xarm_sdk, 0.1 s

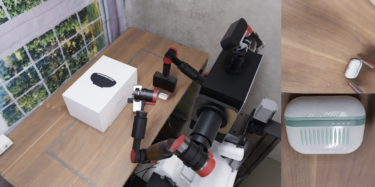R 350 -146 41, 1 0 -100, -100 -9 -1, 70. L 399 82 166, 25 -44 -86, 43 -75 50, 70. Camera -28 759 1190, 34 -55 -76, -85 -52 0
right.set_servo_cartesian([350.3, -146.4, 40.5, -179.4, -0.1, -84.8])
right.set_gripper_position(850)
left.set_servo_cartesian([399.1, 81.9, 165.6, 149.8, 0.1, 30.1])
left.set_gripper_position(850)

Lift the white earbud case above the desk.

right.set_servo_cartesian([349.8, -145.5, 35.5, -179.3, -0.2, -84.8])
left.set_servo_cartesian([399.3, 82.1, 165.8, 149.7, 0.1, 30.1])
